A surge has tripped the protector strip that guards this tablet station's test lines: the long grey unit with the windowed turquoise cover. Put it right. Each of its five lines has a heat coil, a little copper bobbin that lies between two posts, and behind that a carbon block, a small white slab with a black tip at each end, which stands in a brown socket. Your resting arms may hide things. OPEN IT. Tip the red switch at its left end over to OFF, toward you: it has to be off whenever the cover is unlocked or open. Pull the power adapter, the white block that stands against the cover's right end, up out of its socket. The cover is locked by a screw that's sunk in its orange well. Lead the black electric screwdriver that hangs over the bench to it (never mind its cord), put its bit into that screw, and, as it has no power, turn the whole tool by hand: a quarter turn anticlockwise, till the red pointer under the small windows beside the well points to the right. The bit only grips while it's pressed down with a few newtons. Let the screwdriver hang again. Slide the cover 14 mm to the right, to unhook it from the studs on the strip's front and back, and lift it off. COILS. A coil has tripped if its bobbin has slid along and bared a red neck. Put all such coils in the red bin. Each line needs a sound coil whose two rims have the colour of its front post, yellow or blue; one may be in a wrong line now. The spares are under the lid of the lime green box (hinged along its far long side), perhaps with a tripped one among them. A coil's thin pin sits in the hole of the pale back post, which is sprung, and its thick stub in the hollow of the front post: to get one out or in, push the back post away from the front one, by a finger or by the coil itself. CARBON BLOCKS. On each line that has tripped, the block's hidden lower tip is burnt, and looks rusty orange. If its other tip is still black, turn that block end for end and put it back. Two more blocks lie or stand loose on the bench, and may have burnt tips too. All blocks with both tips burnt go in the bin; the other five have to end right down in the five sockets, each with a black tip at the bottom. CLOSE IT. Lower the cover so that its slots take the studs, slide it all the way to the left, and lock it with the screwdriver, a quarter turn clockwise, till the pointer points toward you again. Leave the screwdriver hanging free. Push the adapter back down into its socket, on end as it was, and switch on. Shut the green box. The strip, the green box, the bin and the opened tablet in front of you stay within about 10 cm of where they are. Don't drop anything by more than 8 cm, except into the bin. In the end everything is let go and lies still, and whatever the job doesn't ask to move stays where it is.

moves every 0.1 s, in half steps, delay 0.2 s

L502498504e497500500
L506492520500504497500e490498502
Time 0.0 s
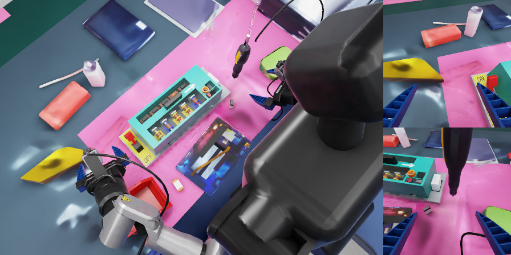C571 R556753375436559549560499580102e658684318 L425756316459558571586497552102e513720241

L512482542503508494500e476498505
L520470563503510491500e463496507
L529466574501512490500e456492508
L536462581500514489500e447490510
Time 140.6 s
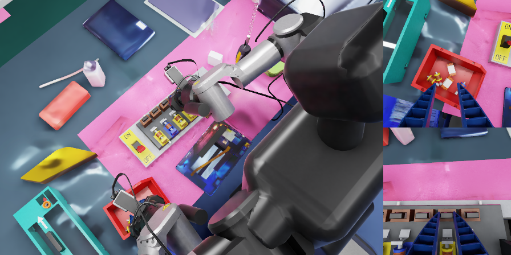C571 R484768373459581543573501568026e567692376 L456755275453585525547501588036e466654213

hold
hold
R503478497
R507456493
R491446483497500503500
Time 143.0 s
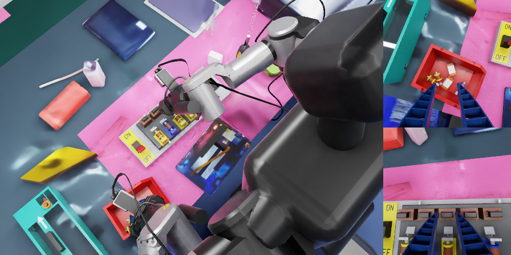C571 R477765366458583536574508567030e562691373 L456755275453585525547501588036e466654213

R500514500e494494500
R501508499500500500470e494492503
R499500501500502500470
R499500501499502501479
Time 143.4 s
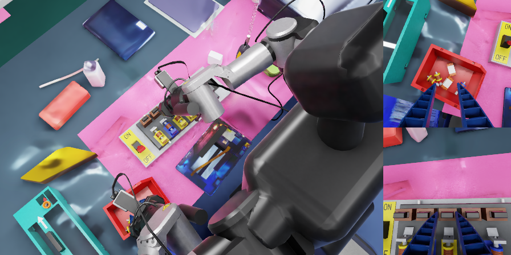C571 R476768366458584535573508568026e562691372 L456755275453585525547501588036e466654213

R499500501499500501479
R499500501500500500479
hold
hold
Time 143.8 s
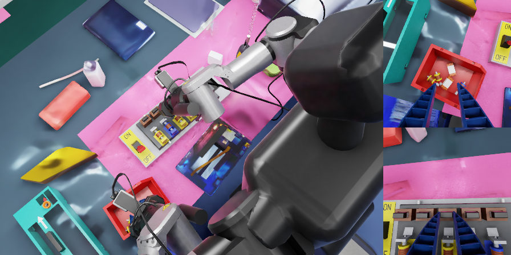C571 R476768366458584535573509567021e561691372 L456755275453585525547501588036e466654213

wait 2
R500492503
R500484503
R499480501
R499480501
R499480501
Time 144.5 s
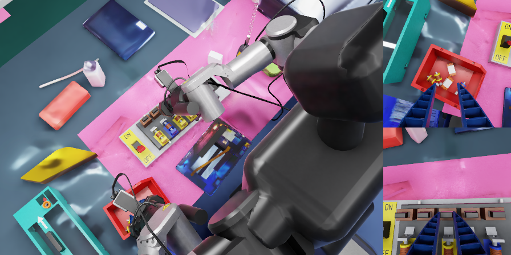C571 R476766366458584535574508567021e561690373 L456755275453585525547501588036e466654213

R499480501
R499480501
R499480501
R500480503
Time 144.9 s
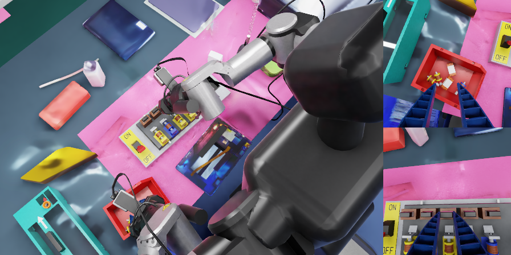C571 R476763366458584535574508567021e561689374 L456755275453585525547501588036e466654213

R500480503
R501488501
R500496500
Re497490506
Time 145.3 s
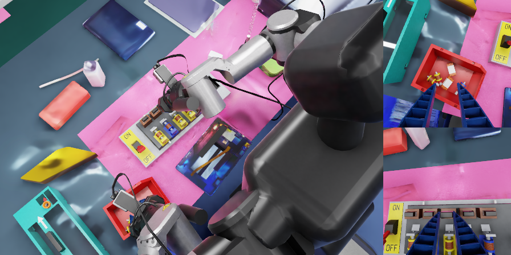C571 R476760366458584535574508567021e561687375 L456755275453585525547501588036e466654213

Re497490506
R500498503
R500500503
hold
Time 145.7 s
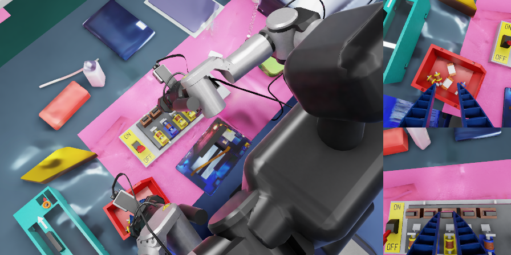C571 R476759366458584535573508568021e561686376 L456755275453585525547501588036e466653213

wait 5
R520478491483510503490 L506504522497536509500
R538456481468520505490 L510510545495574517500
R546436477456528500490 L518512545492586526500
R547430473447530494490 L520508543492584531500
R534432485446532490490 L528502546493582537500
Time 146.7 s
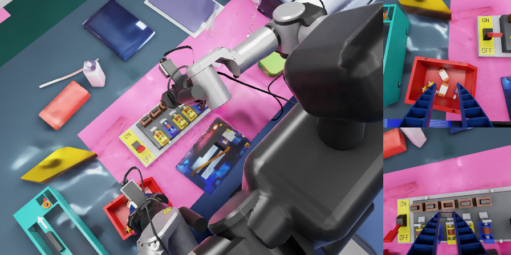C571 R482753363461588526580519557021e564685380 L458755283457581539575508566036e466654213

R527444492446530485490 L530496547496580543500
R517456500446530479490 L535494547496576548500
R514464505446528476490 L535492547496574554500
R513464507447526475490e485470508 L540490548499570557500
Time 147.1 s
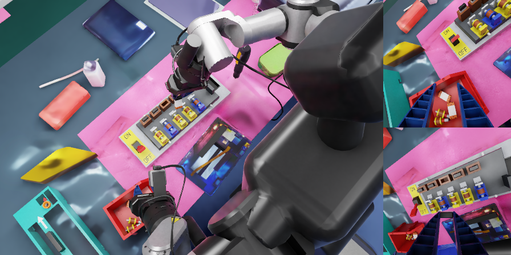C571 R490742359473596495592527529021e569682385 L463754294464571561592537511036e466656213

R514464502450526472490e476466505 L537488548500566561500
R506478511474516484490 L537488548503562566500
R497494506493504496490 L535486550505558571500
R498500496 L535488550505554573500
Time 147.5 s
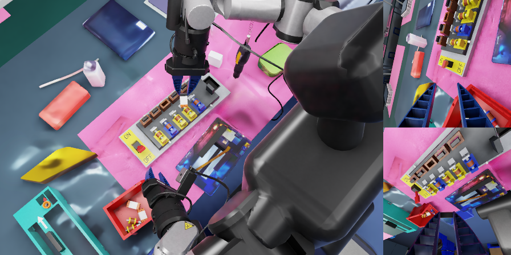C571 R493735359487593465599515503021e566677386 L470751305471556577561573469036e466663214

L534488551506550575500
Re502486507 L531490551508544579500
Re503484508 L531490551511542582500
R500500506 L531492551514536582500
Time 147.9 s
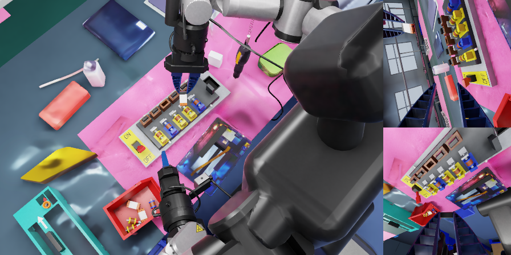C571 R493735359488592463599514502021e565676386 L478748316478538590498592461036e467673217

R500500500 L530492550515532583500
L531492551515526586500e525566523
L528492552518520589500e530566526
L528492552519512587500
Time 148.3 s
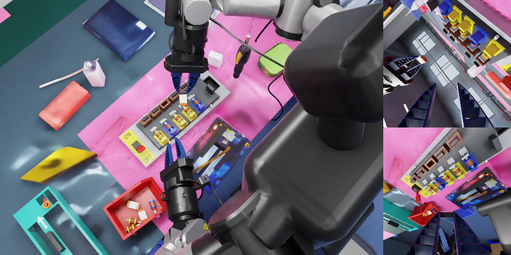C571 R493734359488592463599514503021e565675387 L484745327485516598435573478036e469685224

L528492552521508589500
L530488550521504586500
Re502488507 L528486549521500586500
Re503488506 L516492529513500548500e526532519
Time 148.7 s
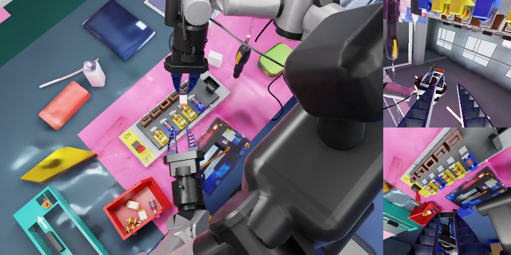C571 R493735359488592463599514503021e565674387 L491743337491494599402518492036e475698230

L503500508503500511500e514512500
L497504497
hold
hold
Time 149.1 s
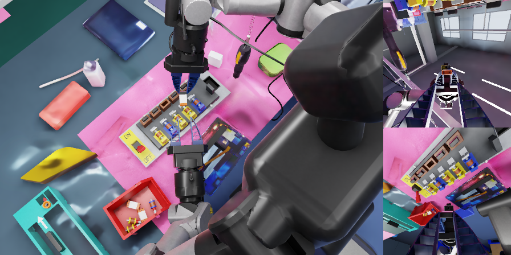C571 R493735359488592463599514503021e566673387 L493741342494484599401490493036e479703235

hold
hold
hold
hold
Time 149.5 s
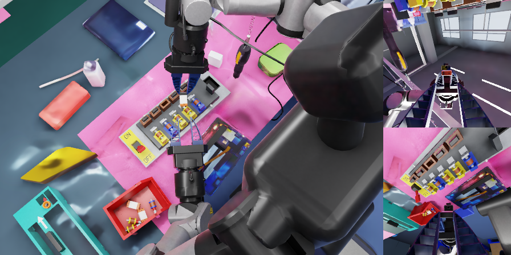C571 R493735359488592463599514503021e566673387 L493741342494485599401490492036e479704235

L500498517501500499500
L499498533504500498500
L499496530
L499494524
L498494523
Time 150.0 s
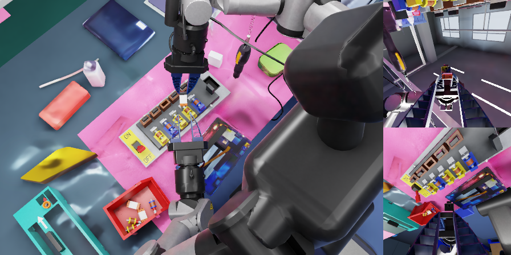C571 R493735359488592463599514503021e566673387 L493741346494483598401490492036e479705237

L498494526
L498496517
L500496514
L500498514
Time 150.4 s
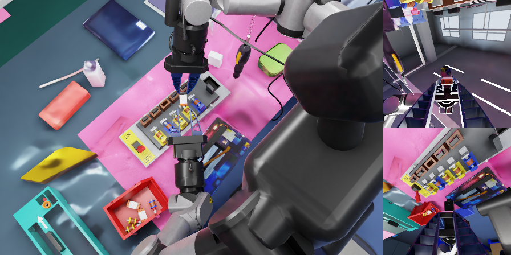C571 R493735359488592463599514503021e566673387 L493741350494483598401491492036e480706239

L499496516
L498496514
L498496514
L499496513
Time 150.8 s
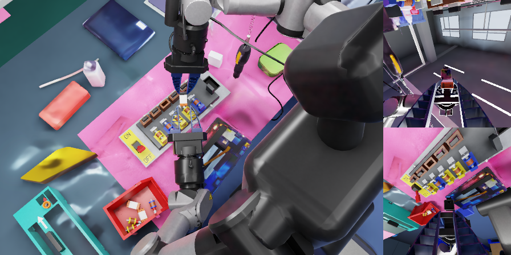C571 R493735359488592463599514503021e566673387 L493740352494483598401491492036e480706241

L499496507503500500465
L500498503503500500465
L500498503501500501479
L500498503500500500480
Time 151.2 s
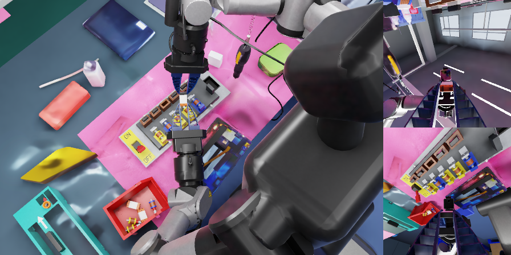C571 R493735359488592463599514503021e566673387 L493740354494483598401491492022e480706242

L501498501500502500480
L501498501500502500480
hold
hold
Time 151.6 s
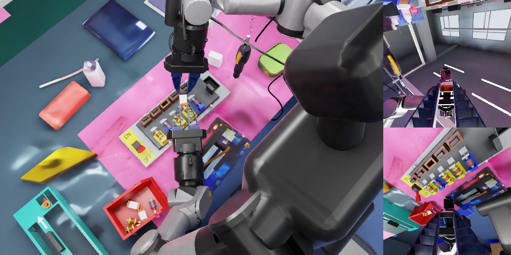C571 R493735359488592463599514503021e566673387 L493740354494483598401491492021e480706242

hold
hold
R501500499500500500517
R500500500500500500517
R500500500500500500514
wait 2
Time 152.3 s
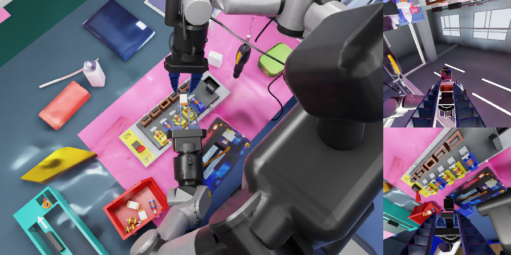C571 R493734359488592463599514503036e566673388 L493739354495482598401490493021e479706242

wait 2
R503478508
R506456517
R507438531
R507434537
